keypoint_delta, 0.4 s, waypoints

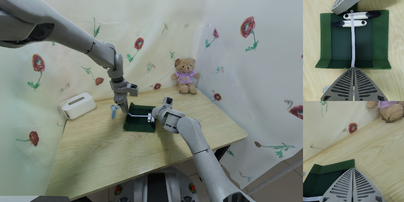R 26 560 592, -18 59 79, 93 37 -6, 0. L -161 538 551, 4 100 4, -8 5 -100, 0. Base. Camera 578, 0 63 78, 100 1 0

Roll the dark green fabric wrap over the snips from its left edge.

R500505498500504498500504498 L474509506524497500524497500 B500500500
